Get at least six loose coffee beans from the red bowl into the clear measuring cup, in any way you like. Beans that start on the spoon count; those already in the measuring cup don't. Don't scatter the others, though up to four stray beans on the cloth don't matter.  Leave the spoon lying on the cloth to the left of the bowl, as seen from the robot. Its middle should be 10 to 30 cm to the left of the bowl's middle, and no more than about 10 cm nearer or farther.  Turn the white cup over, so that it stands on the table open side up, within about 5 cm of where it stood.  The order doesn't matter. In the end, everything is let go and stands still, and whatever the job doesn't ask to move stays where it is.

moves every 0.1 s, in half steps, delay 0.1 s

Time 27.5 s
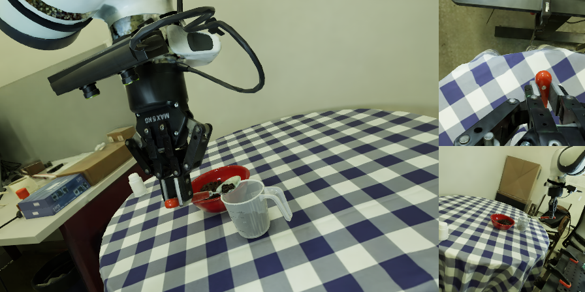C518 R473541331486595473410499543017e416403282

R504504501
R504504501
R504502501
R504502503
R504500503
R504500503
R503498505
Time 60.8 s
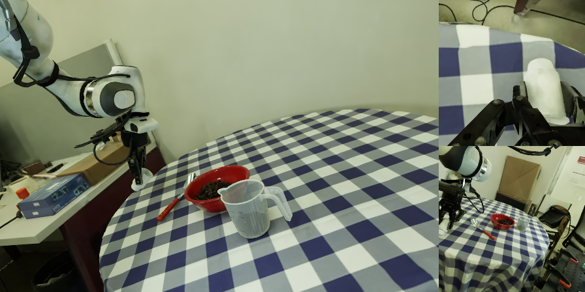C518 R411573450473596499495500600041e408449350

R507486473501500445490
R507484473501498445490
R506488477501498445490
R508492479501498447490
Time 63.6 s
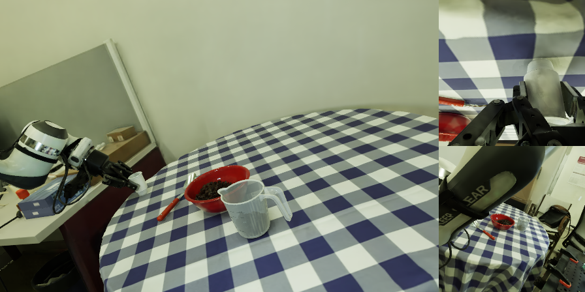C518 R410575448563577503496500600041e364462345

R500500500500498502529
R500500500500498502529
R500500500500498502529
R500500500500498502522
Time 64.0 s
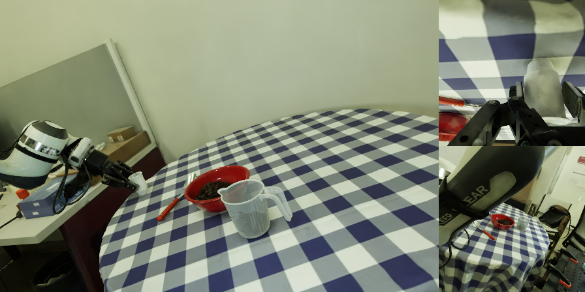C518 R410575448563577503496500600052e364462345

R500502500500498502513
hold
hold
hold
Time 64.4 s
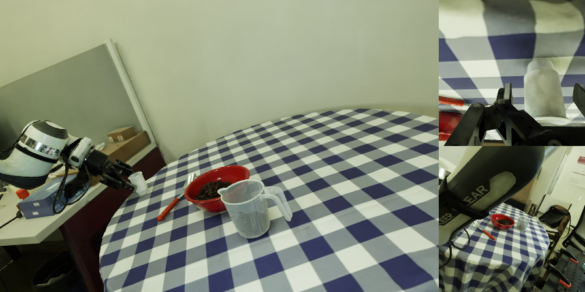C518 R410575448563577503495500600070e364462345

hold
hold
hold
R498500498
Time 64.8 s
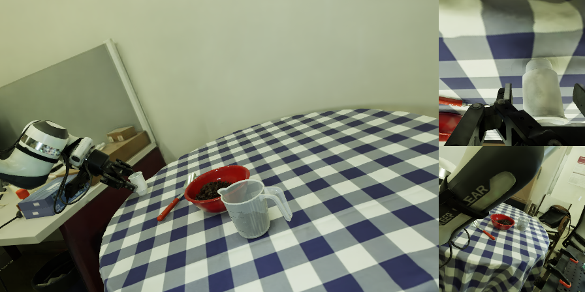C518 R410575449563577503495500600070e364462345

R499500496
R485478495
R472456495
R448418494499502504500
R429386488499502508500
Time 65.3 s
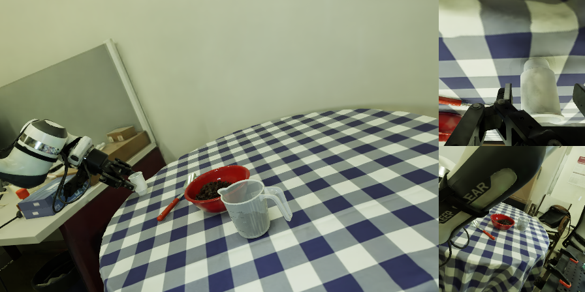C518 R409573449563578504494499600070e364460344

R430384482496502512500
R439394478495502515500
R464432474494504513500
R482468473494504509500
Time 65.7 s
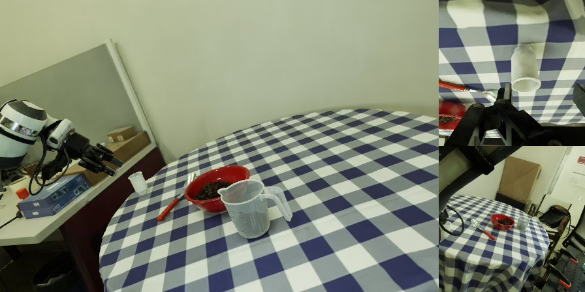C518 R399558451559581506493498600070e364451340

R492494474493504505500
R493506479493504503500
R493506483495504503500
R492502487495504503500
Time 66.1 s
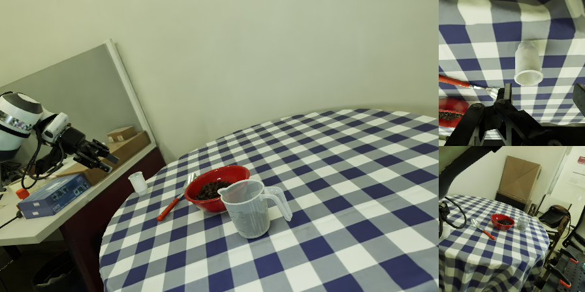C518 R398555449557582505493499600070e364448339

R494498489
R495496493
R496496497
R498496500
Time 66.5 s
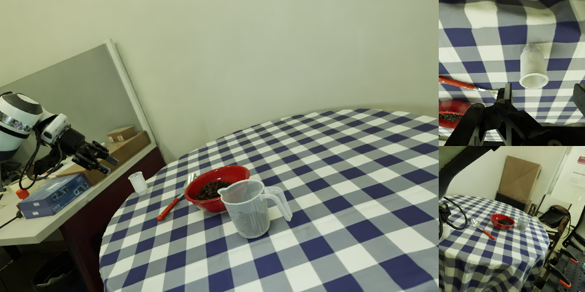C518 R398556448556583503495501600070e364448339

hold
hold
hold
hold
